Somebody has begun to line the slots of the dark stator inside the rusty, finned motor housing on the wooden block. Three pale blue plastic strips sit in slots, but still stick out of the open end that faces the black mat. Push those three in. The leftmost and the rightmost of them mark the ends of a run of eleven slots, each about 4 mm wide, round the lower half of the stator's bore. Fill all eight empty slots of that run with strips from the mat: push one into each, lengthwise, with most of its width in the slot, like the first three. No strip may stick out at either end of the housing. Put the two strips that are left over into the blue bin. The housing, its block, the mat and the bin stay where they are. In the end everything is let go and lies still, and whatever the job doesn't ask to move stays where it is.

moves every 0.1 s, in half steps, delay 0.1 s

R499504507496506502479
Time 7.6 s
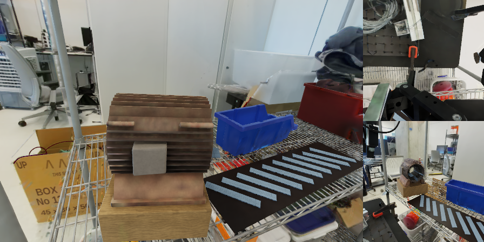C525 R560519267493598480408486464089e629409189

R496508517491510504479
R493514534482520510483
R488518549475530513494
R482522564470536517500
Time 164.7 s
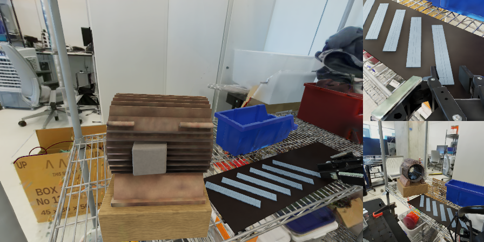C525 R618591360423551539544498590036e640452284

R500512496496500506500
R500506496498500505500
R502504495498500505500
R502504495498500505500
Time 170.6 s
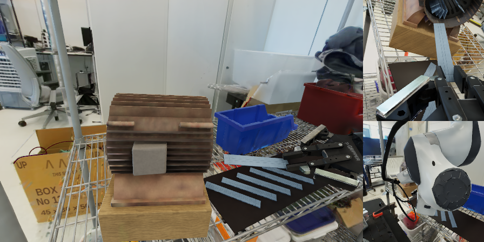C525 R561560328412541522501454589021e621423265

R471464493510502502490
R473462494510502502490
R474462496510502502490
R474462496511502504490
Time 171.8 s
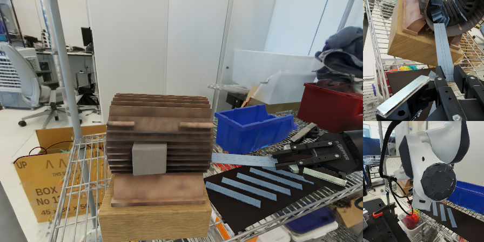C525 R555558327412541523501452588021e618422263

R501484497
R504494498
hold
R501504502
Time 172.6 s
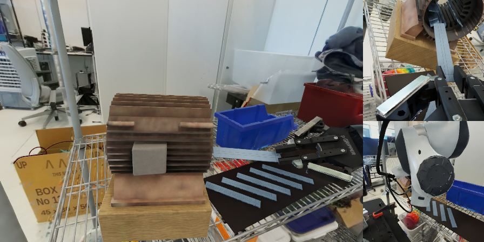C525 R555554326412540525502450587021e618420260

R497506503
R497506503
R500504504
R499502507
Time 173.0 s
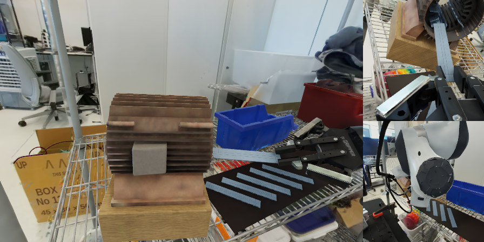C525 R555555325411540524502451587021e618420261

R501500506
R500500504
hold
hold
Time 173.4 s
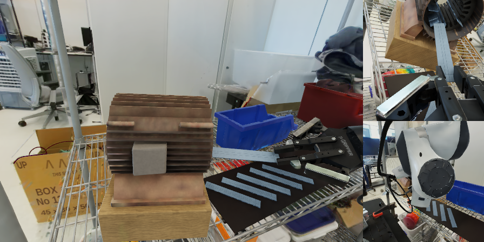C525 R555555326411539524502450587021e618421261

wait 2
R490504498
R479506496501498502490
R470506496
R463506496
R463506496
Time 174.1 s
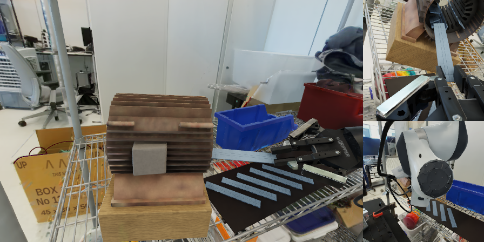C525 R552555326411539524501450587021e618421262

R463504496
R475504498
R478504499
R480504500
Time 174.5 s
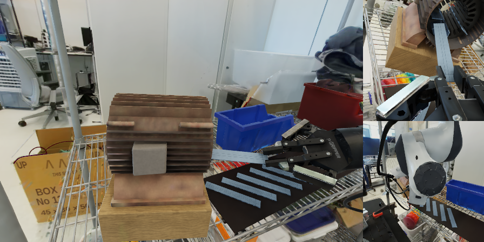C525 R548555325410537523502450587021e617422263

R485504500
R484506498
R483506496
R483506496499502494490
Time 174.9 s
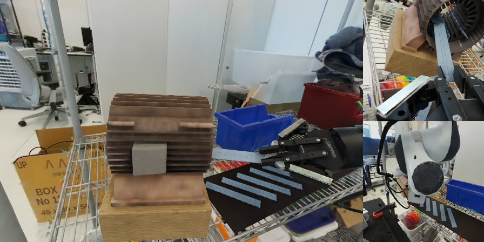C525 R546555325410536523502450587021e616422263

R485506496499502494490
R488506497499500494490
R490504498499500494490
R496504500499502494490
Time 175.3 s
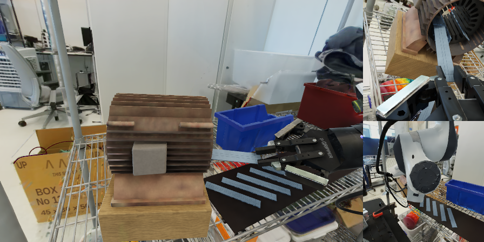C525 R544555324410537523502450587021e615422263

R497504499499502494490
R497504499
R497504499
hold
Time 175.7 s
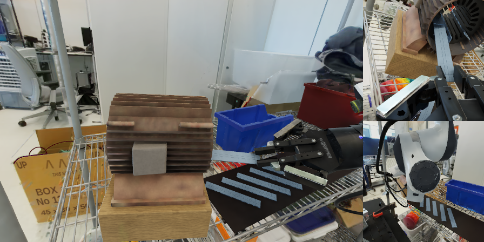C525 R543555324410538523502451587021e615422263

hold
hold
R504494500
R504494500
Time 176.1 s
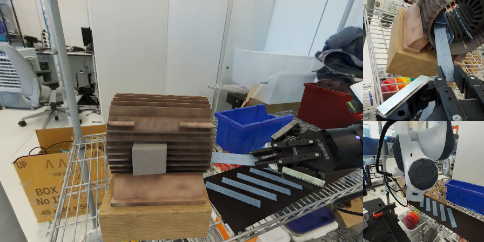C525 R542556324411539523501451587021e614422262

R504496500
R504498498
R503500497
R503500497
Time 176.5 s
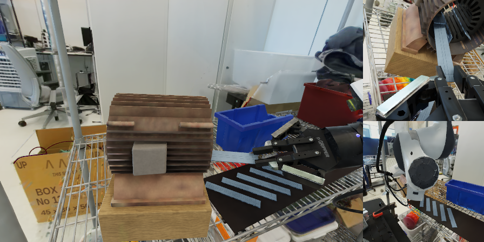C525 R543555324411539524501450587021e614421262

R503500497
R498500496
R494498496
R492498497
R490498498
R490498498
R490498498
R488498497
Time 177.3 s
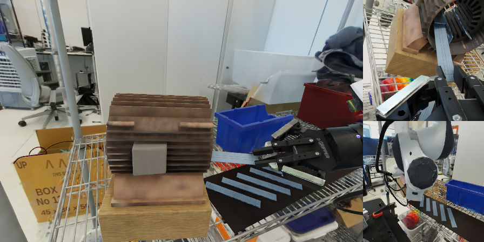C525 R542555324411539524502450587021e614421262

R483498496
R484498498
R486498497
R491498499
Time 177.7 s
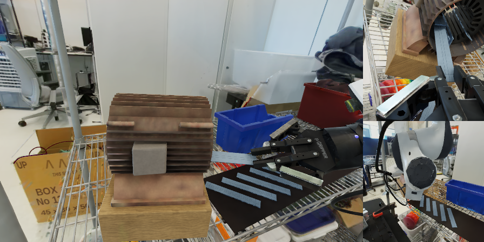C525 R541555324411539524502451587021e613421262

R494498501
R494498501
R494500501
R494500501
R496500500
hold
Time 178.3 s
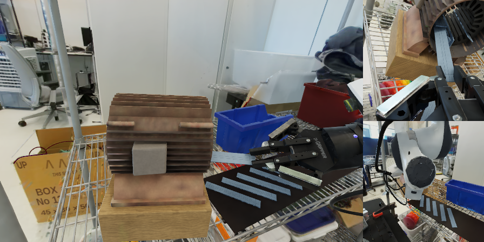C525 R541555324411539524501451587021e613421262

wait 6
R494498502
R488496503
R481494502500498500490
R477494501
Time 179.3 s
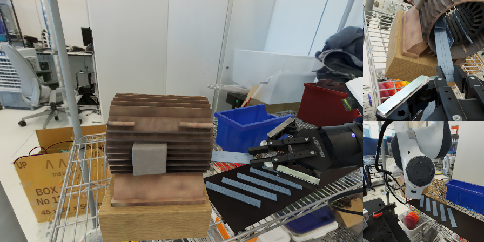C525 R540555324411539524501450587021e613421261

R470494500499496498490
R467496499
R462496499499494498490
R461496499499494498490
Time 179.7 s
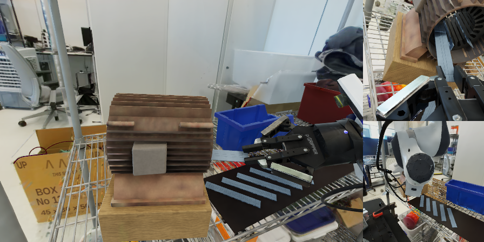C525 R536554324411540523500450586021e612421261

R459498500497494499490
R459500500
R454502500497496499490
R454504500497496499490
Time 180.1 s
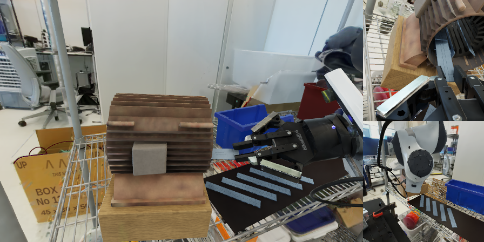C525 R532553325411541521497449586021e610421261

R454504498497494499490
R451506497497494499490
R451506497496494502490
R450506495496494502490
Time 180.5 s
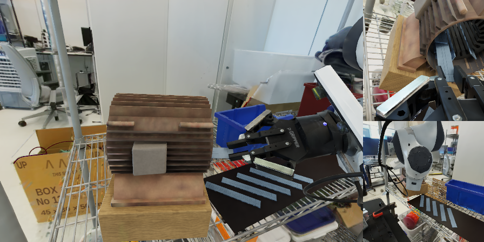C525 R529553325412543521495449586021e609421261

R451506493497494503490
R451508493497494503490
R453508492497494503490
R460506493497494503490
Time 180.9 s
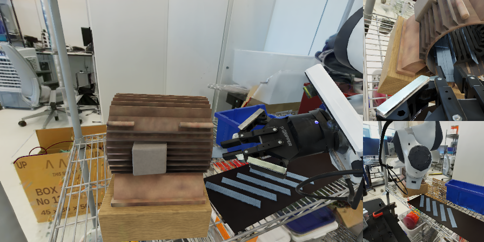C525 R526553325412544520494449586021e608422261

R466506493497496503490
R473506494497496503490
R478506494
R480506493
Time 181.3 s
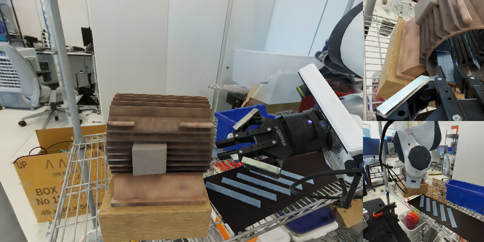C525 R524553325412544519493449586021e607422262

R482506493
R484506494
R489506496
R497504499
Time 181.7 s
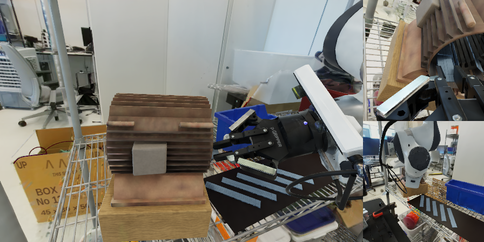C525 R521553324411543517492450586021e606423262

hold
R508500503
R509500505
R509500505
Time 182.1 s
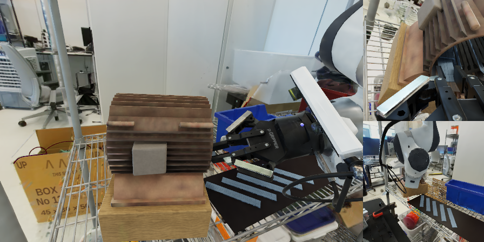C525 R520554324411543517492450586021e606423263

R508500503
R508500503
R504500500
hold
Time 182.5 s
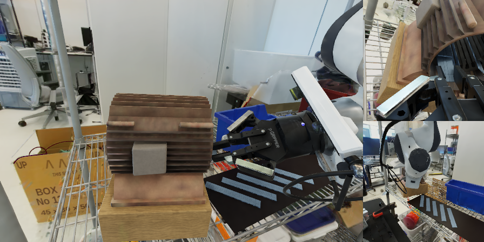C525 R521554325411542517493450586021e606423263

hold
hold
R501500497499500498514
R501500497499500498514
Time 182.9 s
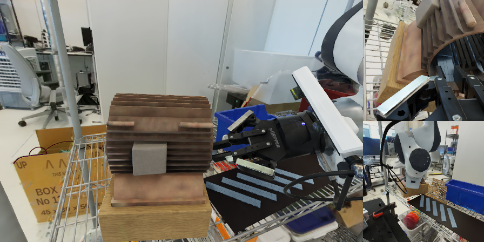C525 R521554325411542517493450586021e606423263

R501500497499500498514
R501500497499500498507
hold
hold
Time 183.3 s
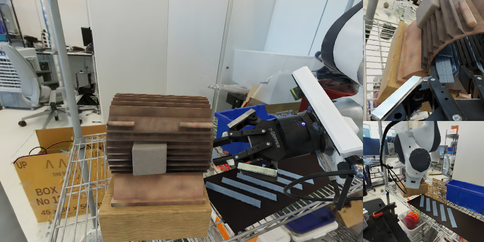C525 R521554325411542517493450586036e606423263

hold
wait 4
R506502499
R514504503
R523510508
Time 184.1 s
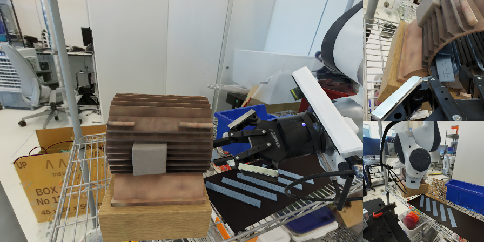C525 R521554325411543517492450586036e606423263

R533516512
R536518517
R534520518
R525514518
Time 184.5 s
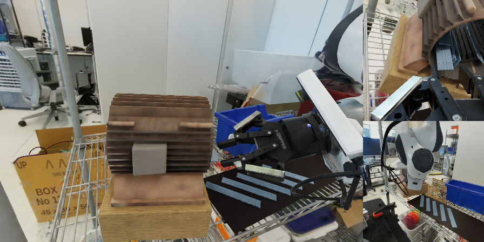C525 R526556326412545517491450586036e607423263

R515508515499500507500
R506502515499500507479
R500500515499500507479
R481500512501500506483
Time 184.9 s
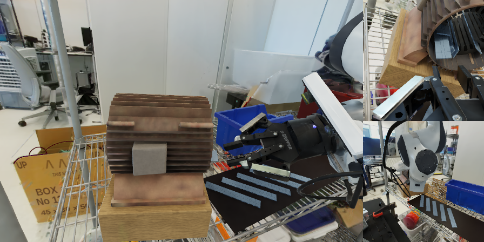C525 R529557327412545517491451587027e608424264

R465498510501500506493
R451500508501500506500
R440502506501500506500
R435506506
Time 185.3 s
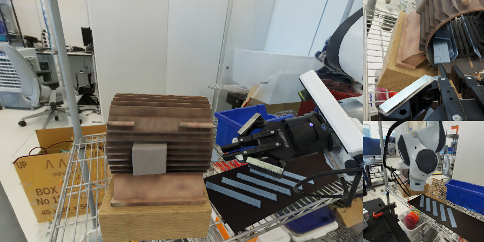C525 R526556327412544516491450586015e607424264

R436508508
R439512511
R440512513
R456512514
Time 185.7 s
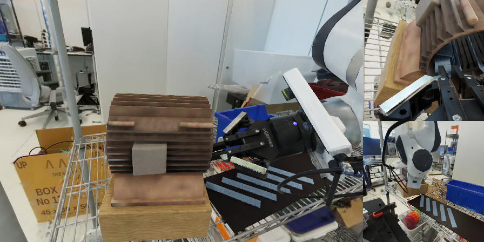C525 R518555326411543515491450586015e605425264

R471512514
R481512512
R488512512
R512508512
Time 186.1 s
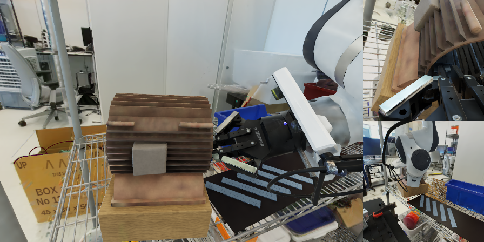C525 R515555326411543516491451586015e603426265

R534504514
R564506518499506503521
R588508519496508502521
R598506515493508503518
R597508513490510507508
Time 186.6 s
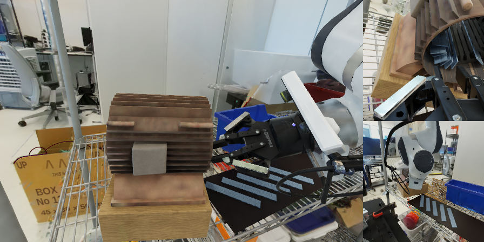C525 R523557329412545518493452587032e606426266

R593510515488512507500
R591514513485514506500
R567510508488510507500
R565514509486510508500
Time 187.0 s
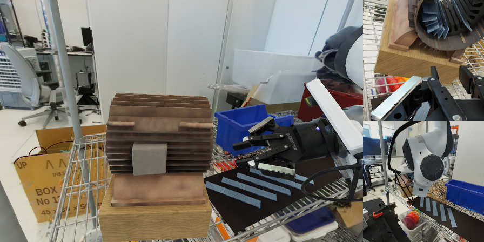C525 R537560333414545522500457590036e610426267

R567520510486512508500
R576526515483514507500
R562522513488510507500
R565524514486510508500
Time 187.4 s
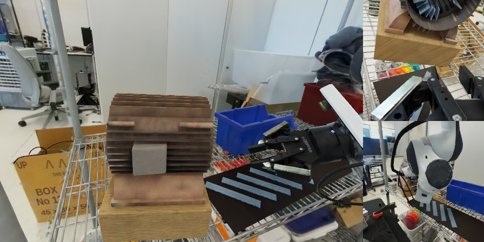C525 R548563336415547525507463593036e614427268

R568526517486512508500
R579530521483514507500
R561524520488512507500
R564524523488512507500
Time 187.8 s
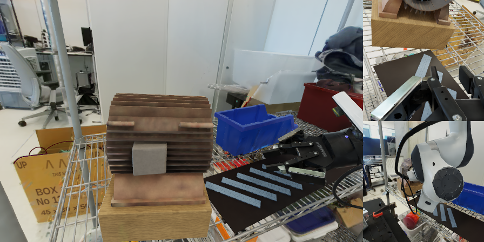C525 R559567338417548528514470594036e617428270

R565526524486512508500
R575532529484514509500
R560526524489510509500
R565528524489512509500
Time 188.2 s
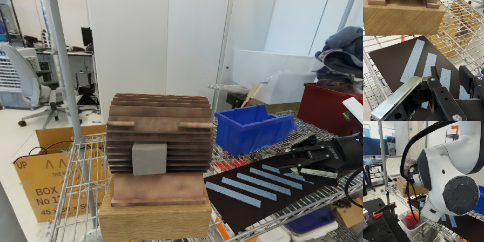C525 R569571341418549531521476595036e620430272

R567530526486512508500
R577534528484514509500
R560526524488510507500
R563528525488512507500
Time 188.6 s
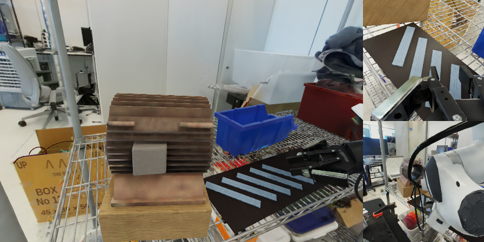C525 R580575344420551533529483594036e624433275

R567530526488512507500
R575534527486514508500
R560528522488510507500
R564532523488512507500
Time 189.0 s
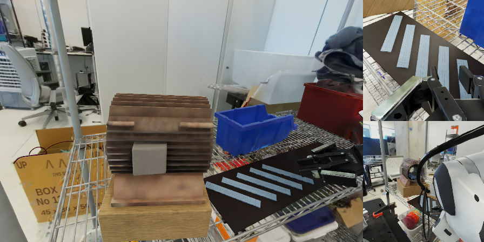C525 R590579348423552536536490593036e627436277

R564534523488512507500
R562534523488510507500
R546526517492506508500
R537530515492506508500
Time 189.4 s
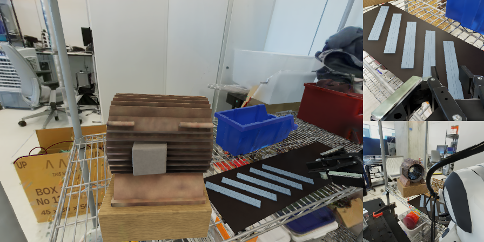C525 R600583351425554538542495591036e630439279

R527530512494504507500
R524532509494504507500
R516526506496502506500
R511526504499500507500
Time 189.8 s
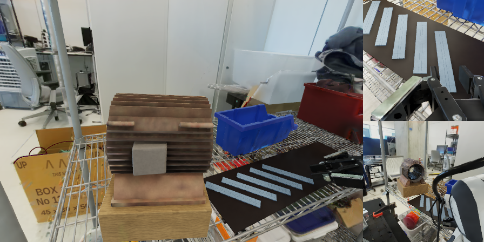C525 R604586352426555539545499589036e632442280

R507524501501498506500
R505524502501498506500
R503526501501498506500
R503526501502498506500
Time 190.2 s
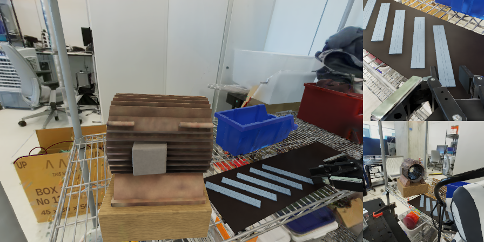C525 R605589353426555538546500589036e633445282

R503526501
R503518501502498506500
R503512503504498505500
R503506503504498505500
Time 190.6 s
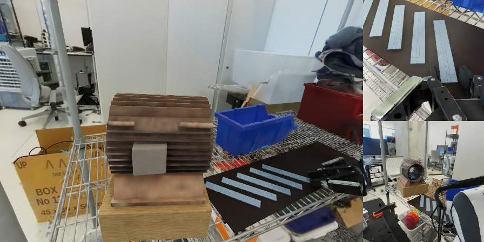C525 R605592352426555538546501589036e633447283

R503504501504498505500
R503504501504498505500
R502504499504498505500
R504504498
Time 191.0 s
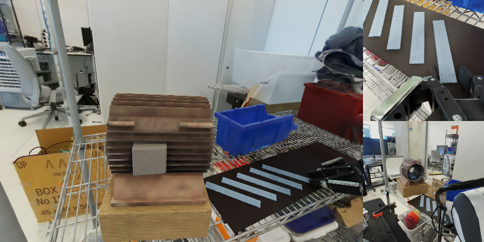C525 R605592353425555538546501589036e633448283

R504504498
R502504499
R502504499
hold
